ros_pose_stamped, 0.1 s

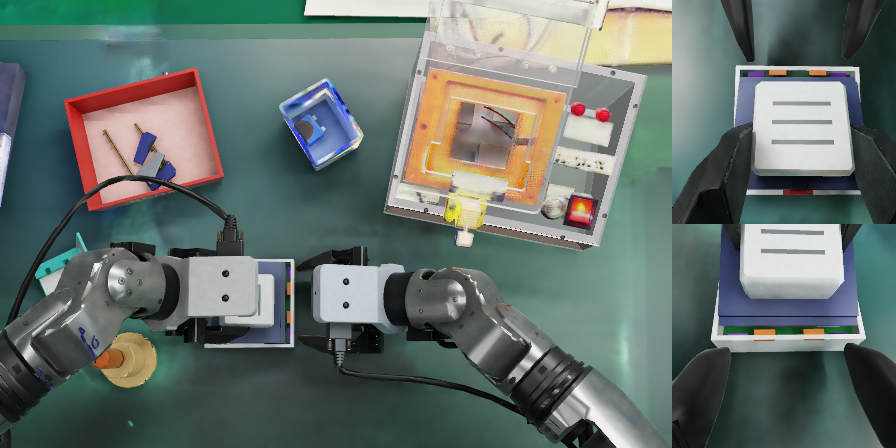R 217 2 25, 1 82 -58, 100 -1 0, 64. L 219 65 52, -2 -58 -81, -100 1 2, 50. Camera 169 -15 859, 15 -2 -99, -1 -100 1
right_pose: {position: {x: 0.2166, y: 0.0021, z: 0.0249}, orientation: {x: -0.633, y: -0.623, z: -0.326, w: 0.324}}
right_gripper: {position: 0.0640}
left_pose: {position: {x: 0.2187, y: 0.0648, z: 0.0521}, orientation: {x: 0.674, y: -0.673, z: 0.206, w: 0.224}}
left_gripper: {position: 0.0499}

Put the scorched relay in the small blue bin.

right_pose: {position: {x: 0.2165, y: 0.0021, z: 0.0248}, orientation: {x: -0.633, y: -0.623, z: -0.326, w: 0.324}}
left_pose: {position: {x: 0.2171, y: 0.0640, z: 0.0509}, orientation: {x: 0.675, y: -0.673, z: 0.205, w: 0.223}}
left_gripper: {position: 0.0087}
